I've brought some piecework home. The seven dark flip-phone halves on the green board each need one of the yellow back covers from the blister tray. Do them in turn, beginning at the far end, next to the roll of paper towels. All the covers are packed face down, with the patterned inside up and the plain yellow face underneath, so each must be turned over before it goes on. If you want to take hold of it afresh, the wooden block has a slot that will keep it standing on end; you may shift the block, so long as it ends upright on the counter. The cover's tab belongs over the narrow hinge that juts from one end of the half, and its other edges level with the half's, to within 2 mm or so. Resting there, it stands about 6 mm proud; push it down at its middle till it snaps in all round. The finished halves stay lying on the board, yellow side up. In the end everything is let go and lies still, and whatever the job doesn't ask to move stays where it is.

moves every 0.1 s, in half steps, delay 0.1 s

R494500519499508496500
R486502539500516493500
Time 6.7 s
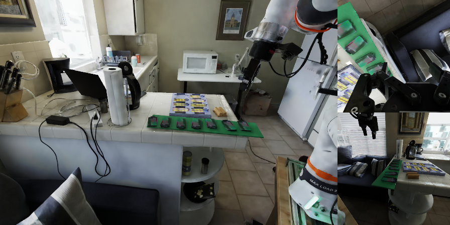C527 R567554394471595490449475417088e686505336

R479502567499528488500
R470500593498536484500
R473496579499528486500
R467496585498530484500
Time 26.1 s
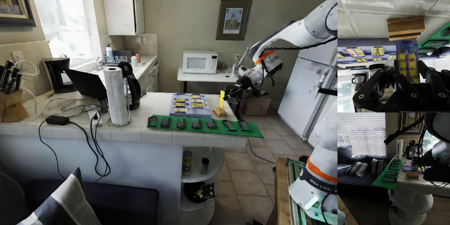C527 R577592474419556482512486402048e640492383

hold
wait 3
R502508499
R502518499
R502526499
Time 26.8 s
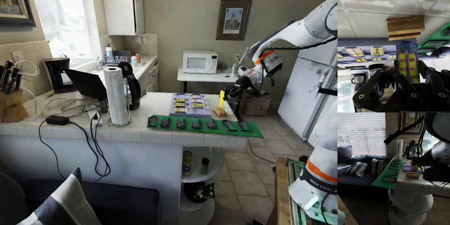C527 R576592474419556482512486402048e639492383

R501530502
R500532503
R501532504
R501534504
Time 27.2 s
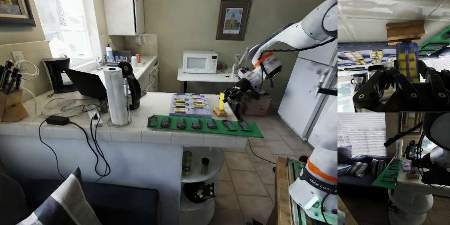C527 R576595473419556481513486402048e639493384

R502534506
R502526506
R502526506
R499530506
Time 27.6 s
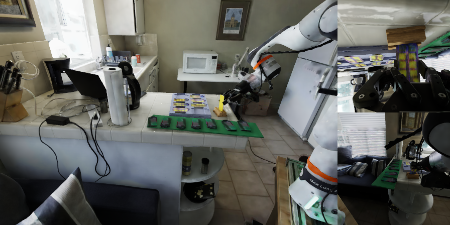C527 R577598473419555481513485402048e638493386

R500528507503502498490
R501524504509502499490
R501522502516502501490
R502518496523502501490
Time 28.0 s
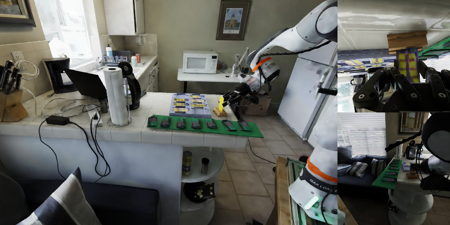C527 R577601473418555481513486402048e637494388

R501514492529502499490
R501514494525502497490
R500512497516502496490
R500512500511502495490
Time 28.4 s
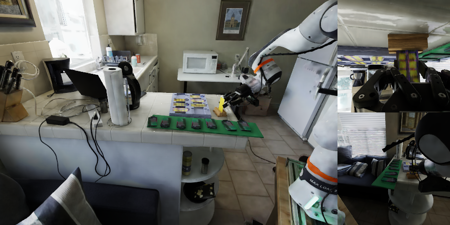C527 R577601472417554487513497401048e638493385

R500510500505502494490
R498510501505502494490
R498510501505502494490
R500510503504502495490
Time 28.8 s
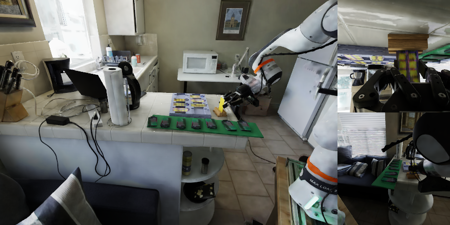C527 R577602472417554488513498401048e639493384

R500510503504502495490
R500510503
R500510503
R500510503
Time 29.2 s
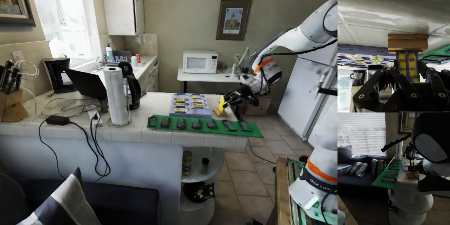C527 R577602472417555489513499401048e639492384

R500510503
R500510503
R501504502
R500498500500500500490
R500498500500500500515
R500498500500500500515
R500498500500500500515
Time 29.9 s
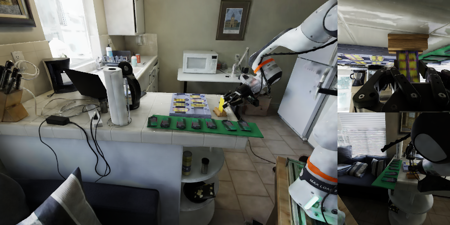C527 R577602472417555489513500401048e639492384

R500498500500500500508
hold
hold
hold
hold
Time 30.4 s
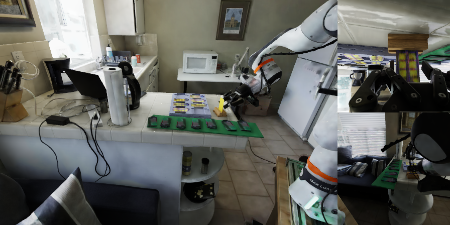C527 R576602471417555489513500401063e639492384

hold
hold
hold
R502494499500500490523
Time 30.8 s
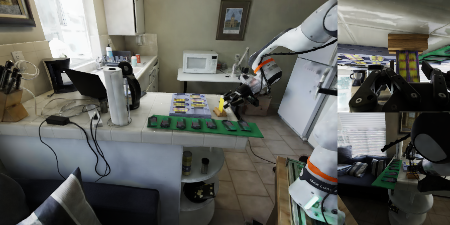C527 R577602472417555489513500401063e639492384

R504492499502500482523
R508486497503500466519
R509480496503500456510
R507474493503500449500
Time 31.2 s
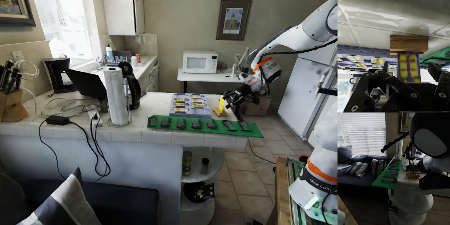C527 R578602472423563490513501401085e639492381

R504474492504500448500
R504476495505502445500
R503480498505504445500
R502484499506504444500
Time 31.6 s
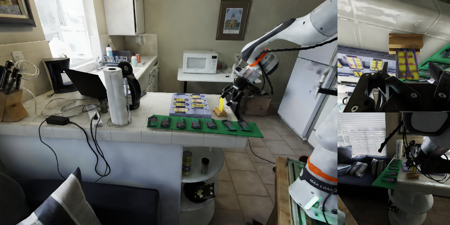C527 R578598471442581492515500401085e640490374

R500486503506504444500
R496488505506504444500
R496488508506504444500
R495492511508504445500
